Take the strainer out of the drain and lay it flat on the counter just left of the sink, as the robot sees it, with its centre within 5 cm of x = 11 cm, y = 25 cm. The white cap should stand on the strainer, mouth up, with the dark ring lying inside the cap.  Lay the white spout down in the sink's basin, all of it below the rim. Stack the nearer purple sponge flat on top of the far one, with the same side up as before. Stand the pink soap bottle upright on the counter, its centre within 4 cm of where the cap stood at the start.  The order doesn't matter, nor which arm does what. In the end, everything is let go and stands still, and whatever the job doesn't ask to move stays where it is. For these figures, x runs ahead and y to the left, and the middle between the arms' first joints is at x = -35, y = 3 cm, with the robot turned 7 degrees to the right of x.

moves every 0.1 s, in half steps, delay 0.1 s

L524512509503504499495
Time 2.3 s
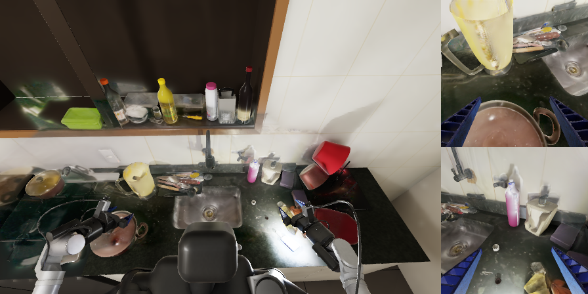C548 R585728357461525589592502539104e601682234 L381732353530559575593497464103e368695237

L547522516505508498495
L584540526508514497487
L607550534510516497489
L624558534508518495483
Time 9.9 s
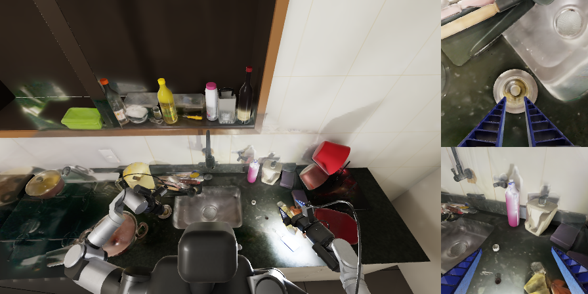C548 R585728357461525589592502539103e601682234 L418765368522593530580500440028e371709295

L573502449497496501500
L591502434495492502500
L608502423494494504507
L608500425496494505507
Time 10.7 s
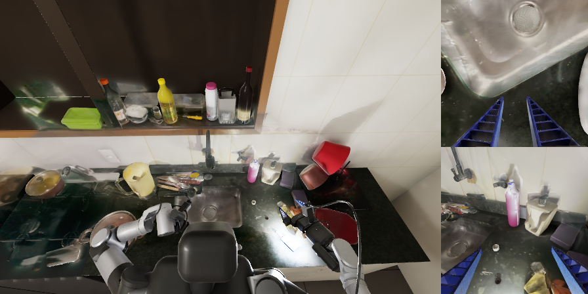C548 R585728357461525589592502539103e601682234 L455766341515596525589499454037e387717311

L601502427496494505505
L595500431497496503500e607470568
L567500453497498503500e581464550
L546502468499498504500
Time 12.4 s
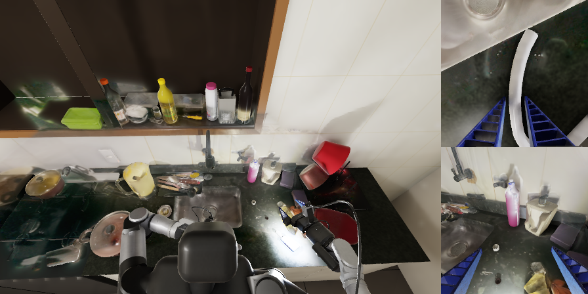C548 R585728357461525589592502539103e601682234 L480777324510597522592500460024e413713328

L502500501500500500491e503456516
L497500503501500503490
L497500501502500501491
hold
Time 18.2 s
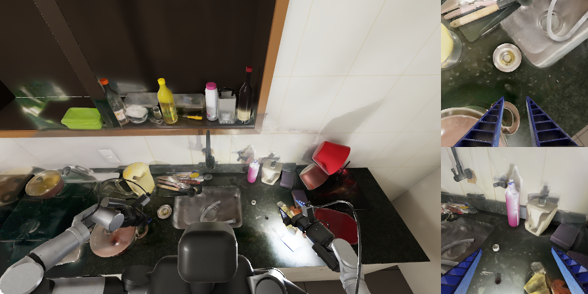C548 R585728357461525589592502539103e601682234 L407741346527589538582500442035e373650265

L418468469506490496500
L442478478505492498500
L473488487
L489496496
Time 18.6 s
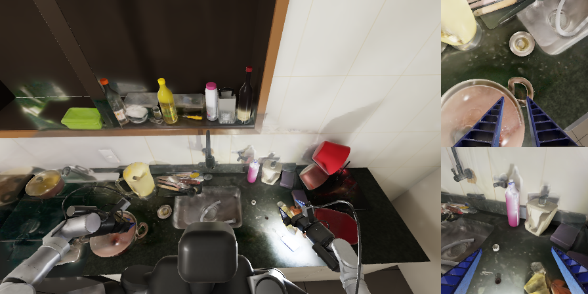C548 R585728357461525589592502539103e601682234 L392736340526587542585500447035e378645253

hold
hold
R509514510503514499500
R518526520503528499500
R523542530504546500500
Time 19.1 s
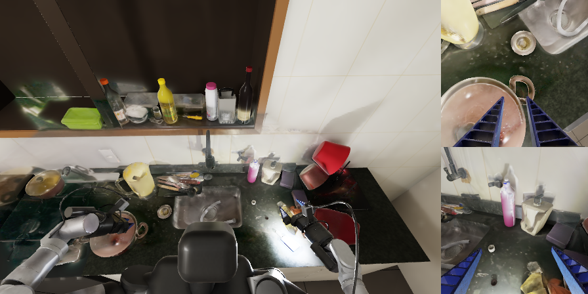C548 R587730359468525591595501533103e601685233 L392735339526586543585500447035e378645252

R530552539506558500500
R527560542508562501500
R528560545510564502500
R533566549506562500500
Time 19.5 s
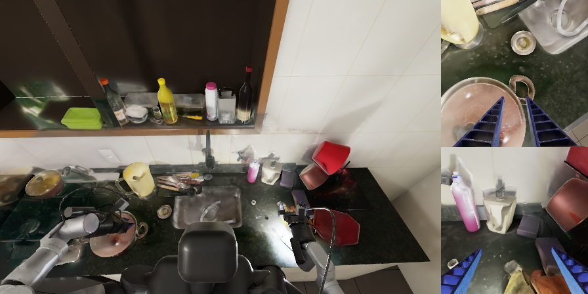C548 R597741367511521597599497489103e599705236 L392735339526586543585500447035e378645252

R542572552501562498500
R567568543481534495491
R582564533463508497491
R596530513459484491488
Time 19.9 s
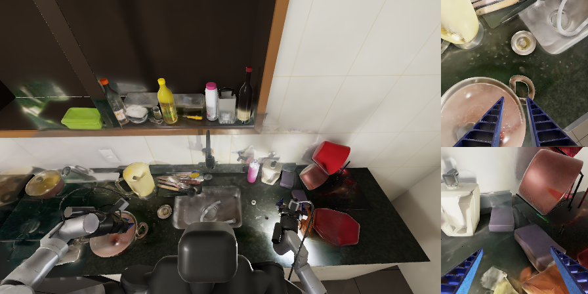C548 R608756375541528587591493459098e596724251 L392735339526586543585500447035e378645252

R581514501458466493493
R564504494466470494493
R549502495476480495500
R523504496488490498500
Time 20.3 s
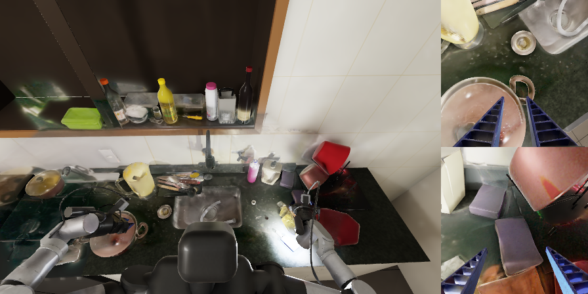C548 R621759376526549583596482480087e608697258 L392735339526586543585500447035e378645252

R514500497
hold
hold
hold
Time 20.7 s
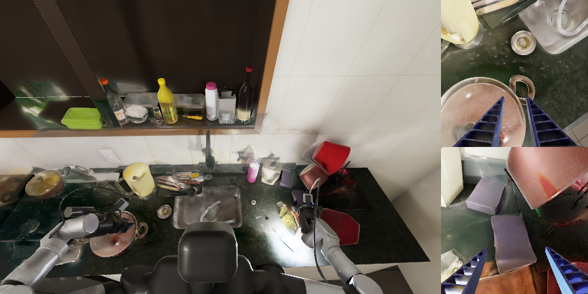C548 R624760375525552582597480484086e609690261 L392735339526586543585500447035e378645252

hold
R504508501489496500500
R505516504478494500500
R511524506469492497500
R513530505463490497500
R517532506470492495500
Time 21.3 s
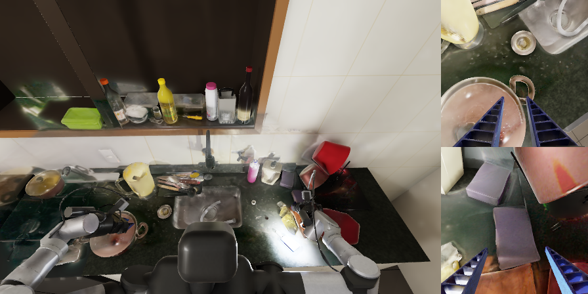C548 R624764376520565573597479492086e609680271 L392735339526586543585500447035e378645252

R514536509477494498500
R503540510489498502500
R503534510
R499524504499500502460
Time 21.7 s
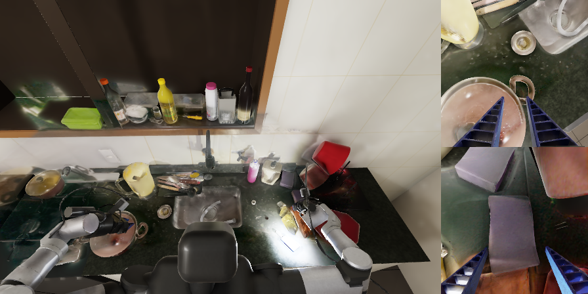C548 R626771378519574564597476499086e609683277 L392735339526586543585500447035e378645252

R497510501499500502460
R498502499500502500473
R498504499500502500481
R494506500499500502481
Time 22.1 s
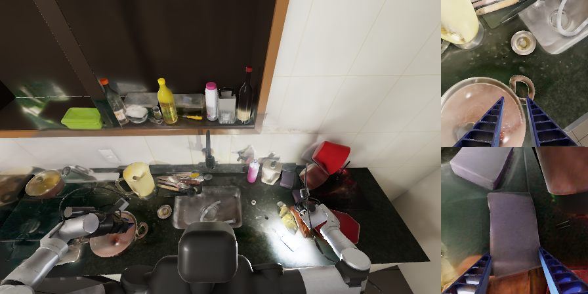C548 R627772378520574564597476498065e609686277 L392735339526586543585500447035e378645252

R494504500499500502481
hold
hold
hold
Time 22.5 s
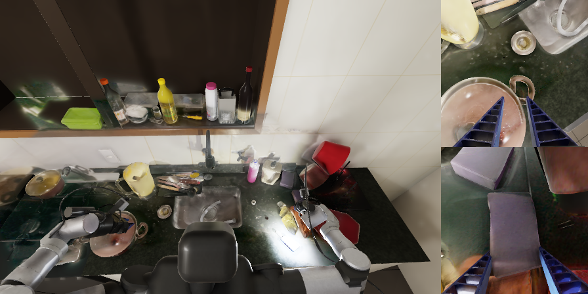C548 R626773378519574564597476498065e609686277 L392735339526586543585500447035e378645252

hold
R498474499
R499448502
R474440535510506497490
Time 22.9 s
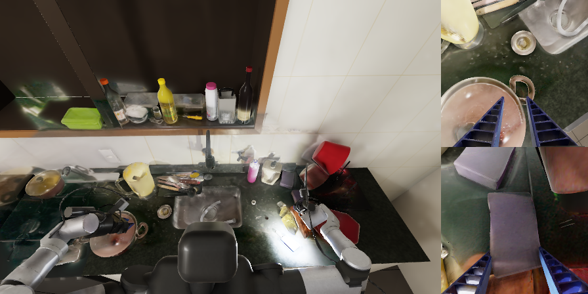C548 R625771378519575564597477498065e609686278 L392735339526586543585500447035e378645252

R441450565519512496490
R407470587523512500490
R406480595524514498490
R438492596519512501490
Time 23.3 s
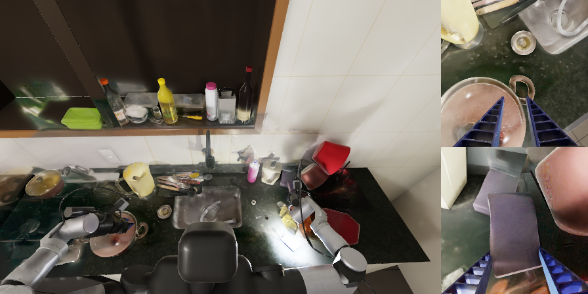C548 R615763390527566570596475486065e608693282 L392735339526586543585500447035e378645252

R475496595513508501490
R521500581505506498490
R531506570
R527516540
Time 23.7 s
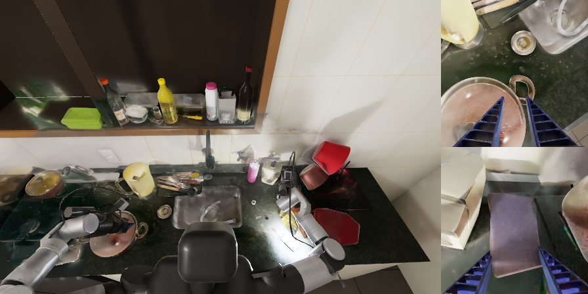C548 R610763408530561574595476481065e601708294 L392735339526586543585500447035e378645252

R513526516
R506520502
R504506500
hold
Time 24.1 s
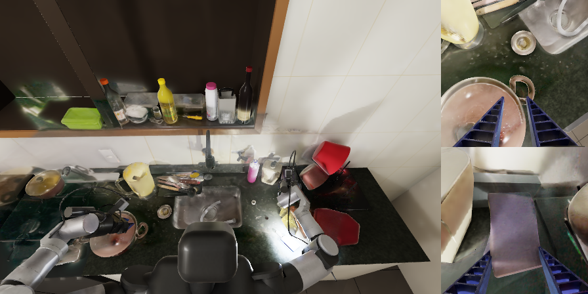C548 R612766412531561573595476480065e598710298 L392735339526586543585500447035e378645252

hold
R503500499500500500514
R503500499500500500511
R503500499500500500508
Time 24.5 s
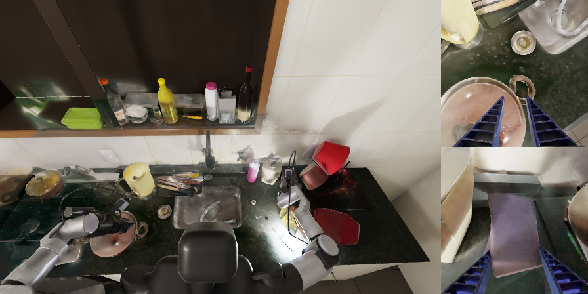C548 R612766412531561573595476480071e598710298 L392735339526586543585500447035e378645252

R502498501
R497486484
R494472470
R488456453
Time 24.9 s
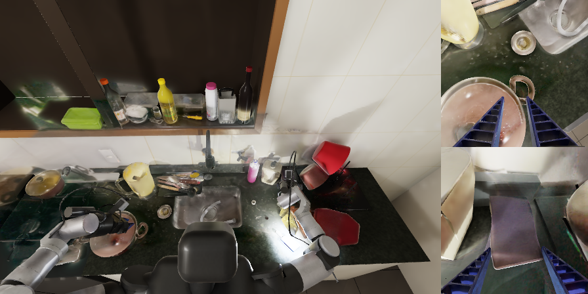C548 R612765410531561573595477480075e600709296 L392735339526586543585500447035e378645252

R483450442
R484458451
R488470465
R494484483
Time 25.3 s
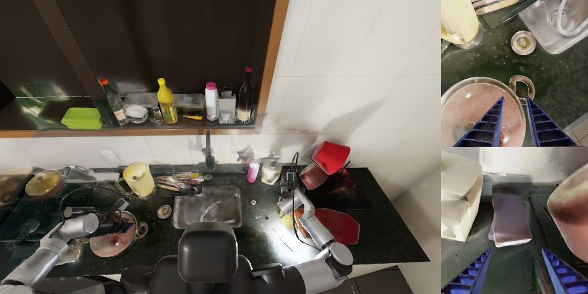C548 R609757400531561573595477480075e605702289 L392735339526586543585500447035e378645252

R498492495
hold
hold
hold
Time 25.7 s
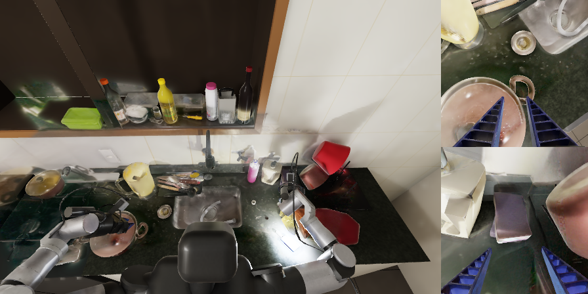C548 R608755399530561573595477480075e606700287 L392735339526586543585500447035e378645252

R484502481489492500495
R465506463478484500495
R439508440464472499488
R420512423453464499491
R414508418449460500486
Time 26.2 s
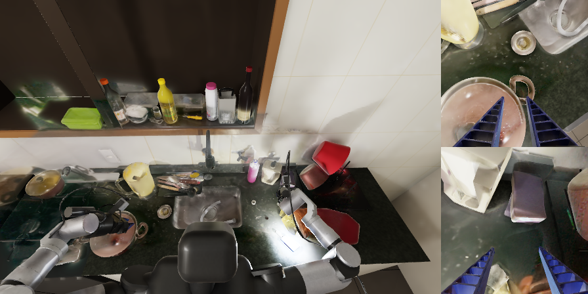C548 R599758389520575563597475499065e606694287 L392735339526586543585500447035e378645252

R411510415448460502490
R414516418449460500484
R413526420448458502489
R421544432448462502484
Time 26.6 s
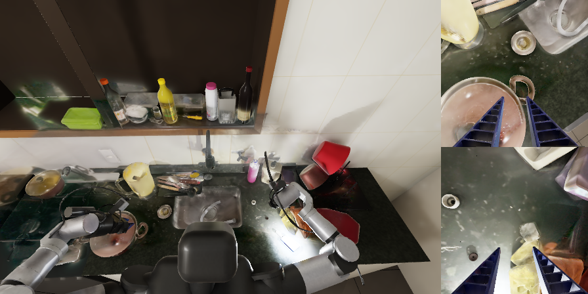C548 R582761370505594533591482536046e604692293 L392735339526586543585500447035e378645252

R434554443452464501489
R450550457463472503489
R466536470473482503494
R483518487487492501500e488498519
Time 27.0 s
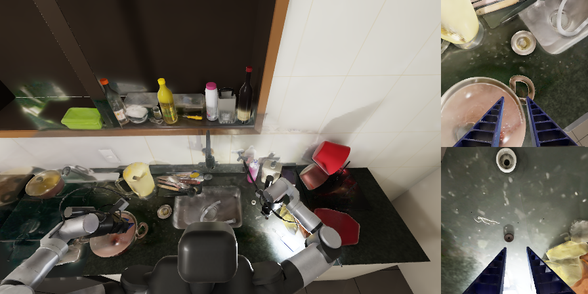C548 R570770359500600503580498560030e598699303 L392735339526586543585500447035e378645252

R493508497e497490507
R504500501
hold
hold
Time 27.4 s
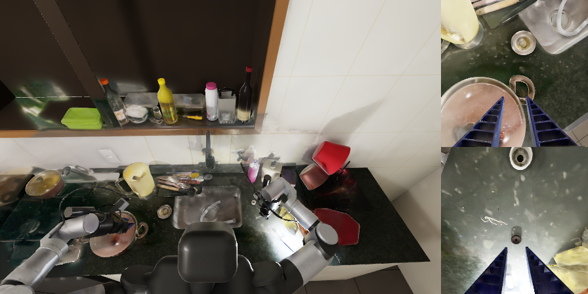C548 R568772358500600499579501562028e597699306 L392735339526586543585500447035e378645252

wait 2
R499514502
R497530503
R496534499
R495528496
R496516499500500500484e499494502
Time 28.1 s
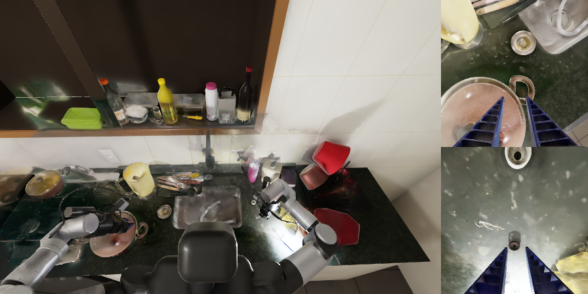C548 R569776358500600500579500561028e597701306 L392735339526586543585500447035e378645252

R494508498500500500483e500488504
R500500500500500500490
hold
hold
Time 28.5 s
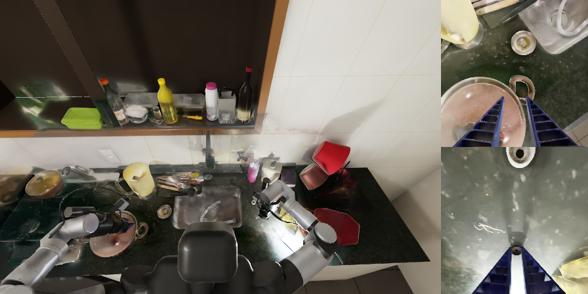C548 R568778358500600500579500561016e597699306 L392735339526586543585500447035e378645252

hold
R499500502500500500506
R499478502
R497458501
R482458532
R462472556
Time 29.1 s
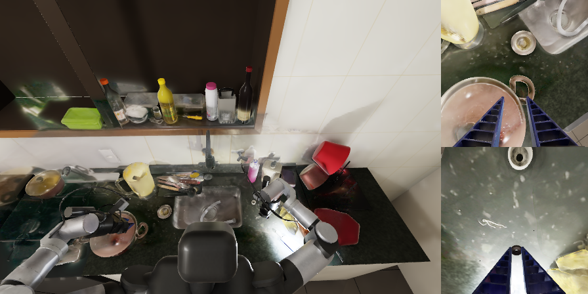C548 R568773359500600500579500561016e596698308 L392735339526586543585500447035e378645252

R445490571
R446498574e434498567
R448502570e431492564
R452502570
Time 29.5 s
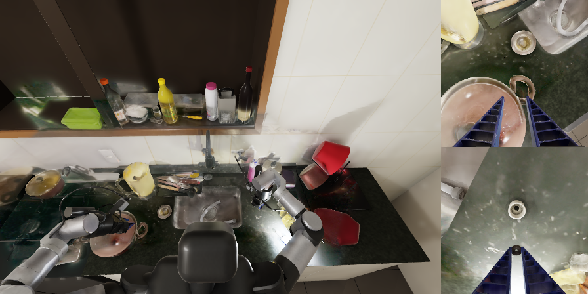C548 R558770373500600500579500561016e585699319 L392735339526586543585500447035e378645252

R465510547
R479514526
R492512510
R492506503
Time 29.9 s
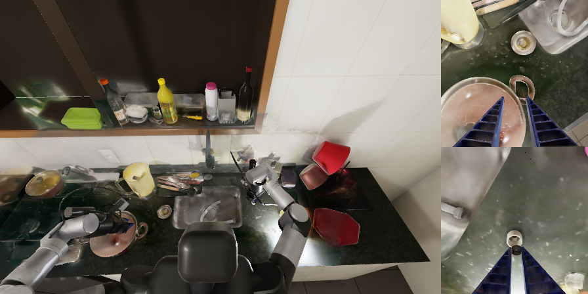C548 R553772381500600500579500561016e576699326 L392735339526586543585500447035e378645252

R496502500
R494502500
R494502500
R494502500
hold
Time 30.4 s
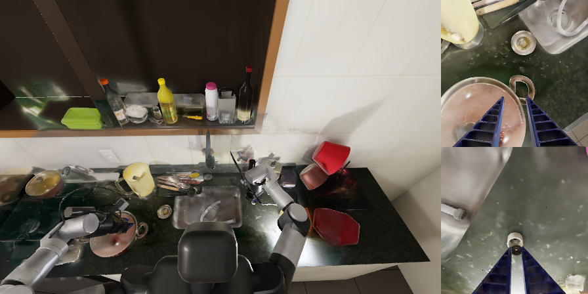C548 R553772381500600500579500561016e575699326 L392735339526586543585500447035e378645252

hold
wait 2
R497502503
R494506504
R495504502
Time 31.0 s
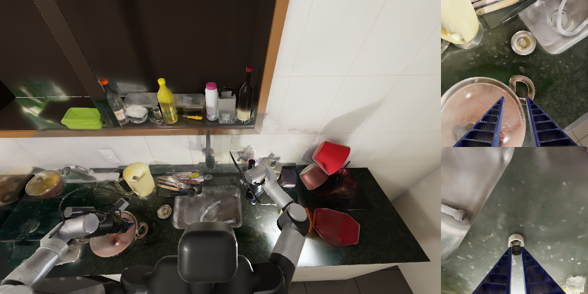C548 R552773382500600500579500561016e575699326 L392735339526586543585500447035e378645252

hold
hold
hold
R500500500500500500514
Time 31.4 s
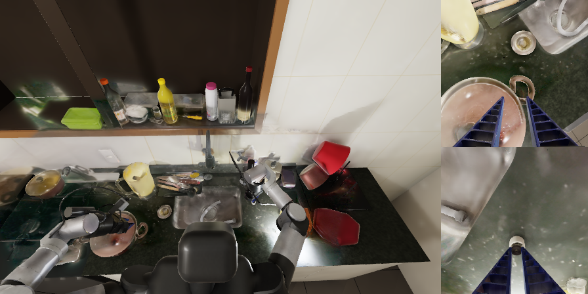C548 R551773382500600500579500561016e574699327 L392735339526586543585500447035e378645252

R500500500500500500510
R500480500506502502511
R501462498511504506500
R506468496530514516507
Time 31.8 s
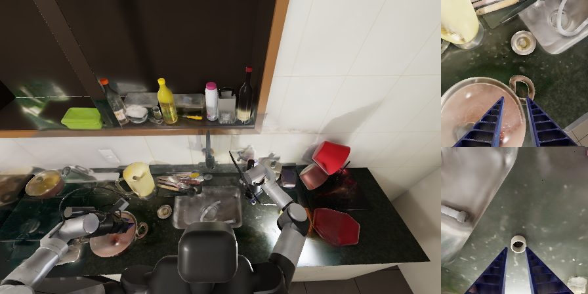C548 R551771382499600502580500560029e577699324 L392735339526586543585500447035e378645252

R507486492546522524500e619488402
R510498480552522526505e618486380
R504502478554522527500
R501506475550520526505
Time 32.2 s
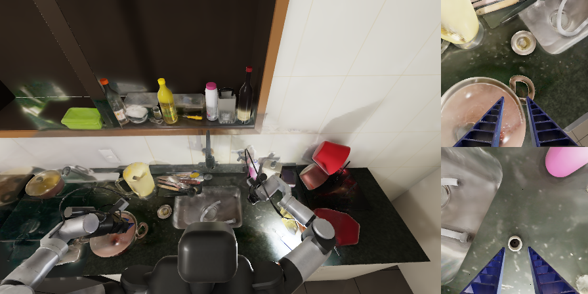C548 R552768382485592537589496545036e596696307 L392735339526586543585500447035e378645252

R501506475546518526500
R500506478533514519500
R502508479521510512500
R500502489511504506500
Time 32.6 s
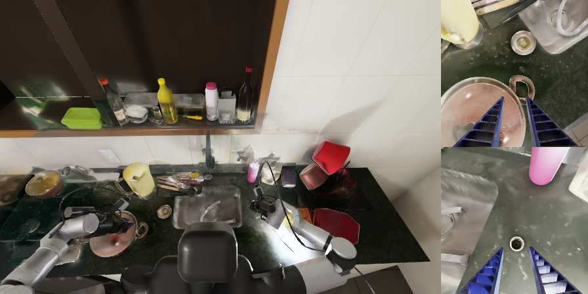C548 R552768380479573565595500532040e606694289 L392735339526586543585500447035e378645252

R503502493
R503496499
R504496500
R504496500
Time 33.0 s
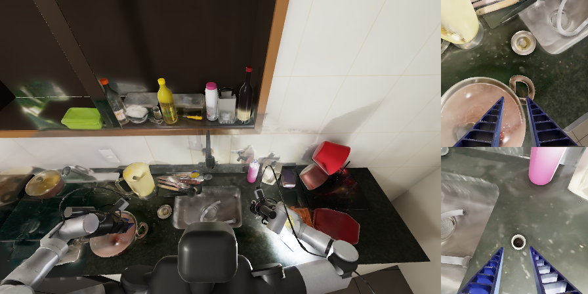C548 R552769379478571567595501531040e607694286 L392735339526586543585500447035e378645252

R503498499
hold
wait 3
R500518511
R498536523
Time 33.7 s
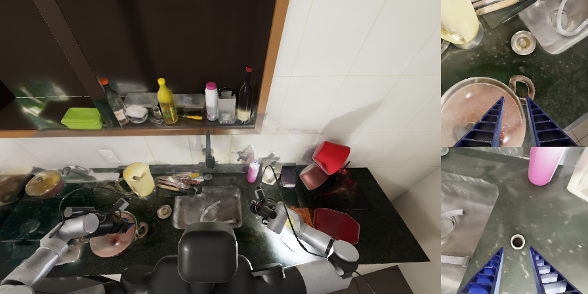C548 R553769379478571567595500531040e607695286 L392735339526586543585500447035e378645252

R493540523
R494534521
R496520511500500500474
R497508503500500500474
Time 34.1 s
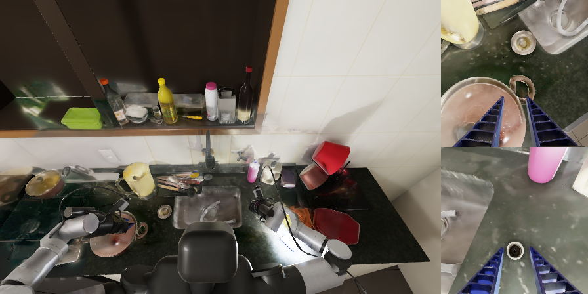C548 R552775383479571567595500531035e605701289 L392735339526586543585500447035e378645252

R496502500502500501485
R496502500499500502491
R494502500499500502491
R496502500499500502491
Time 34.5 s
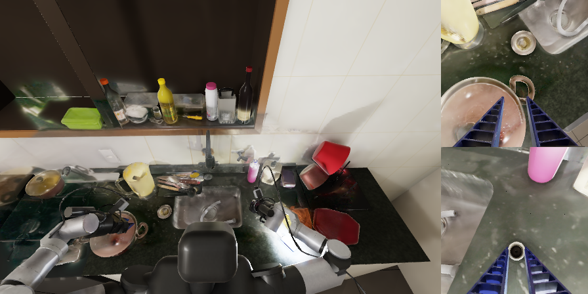C548 R552776383479571567595499531024e605701289 L392735339526586543585500447035e378645252

R496504499
hold
hold
R493474502
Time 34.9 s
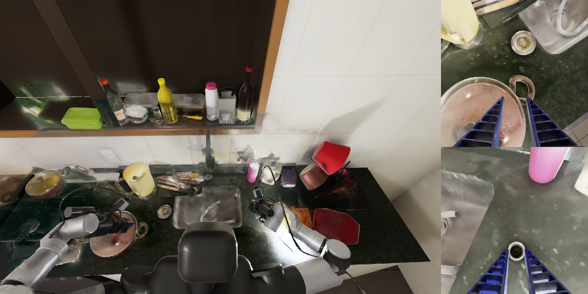C548 R552776383478571567595500531024e605701289 L392735339526586543585500447035e378645252

R488448504
R451432505503492499490
R416438500503484499490
R378464490502474501490
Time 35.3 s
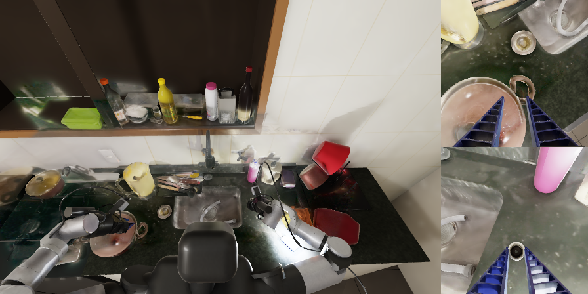C548 R545767383477572566594500533024e604700292 L392735339526586543585500447035e378645252

R362488486502470501490
R355500481502468501490
R357498482502470501490
R359500483500470500490
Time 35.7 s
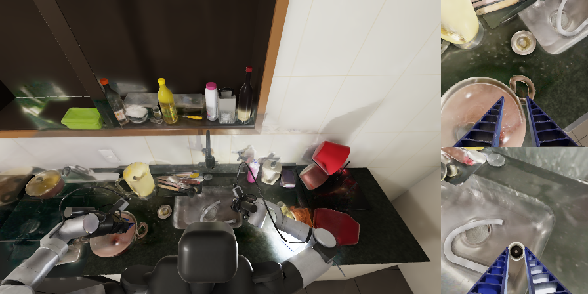C548 R518765380464571560586500552024e596708303 L392735339526586543585500447035e378645252

R359500483500470500490
R363500484500470500490e421544556
R363500484502470501490e414538551
R365500485499472502490
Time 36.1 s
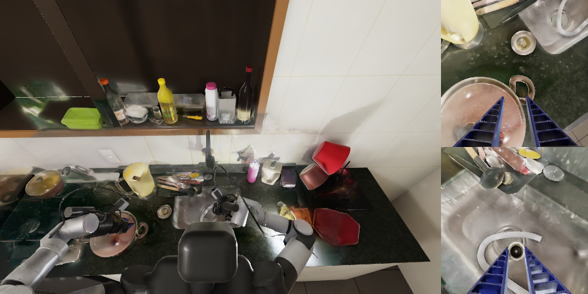C548 R489766376451571551572500569024e581716315 L392735339526586543585500447035e378645252

R365502485500472500490
R364502487500472500490
R365502485500470500490
R366500487502470501490
